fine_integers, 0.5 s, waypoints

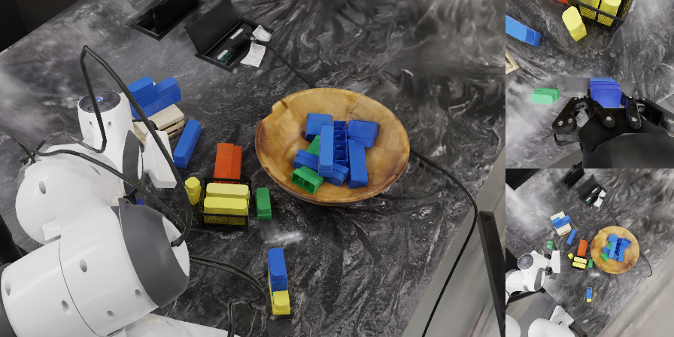R 275 282 57, 2 0 -100, -78 -62 -2, 63. Camera -258 -250 1070, 58 27 -77, 43 -90 0
27532,28249,5674,-28208,13589,-308,6274

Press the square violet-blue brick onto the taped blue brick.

26607,27325,2545,-28329,13681,-82,2288
